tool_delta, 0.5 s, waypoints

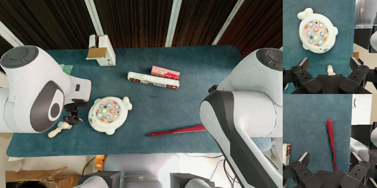R 258 571 173, 1 100 -2, -1 -2 -100, 85. L -246 564 185, -1 100 -1, 0 -1 -100, 85. Camera 871, -2 92 40, 100 2 0

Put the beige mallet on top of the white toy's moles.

L432485538488483450500
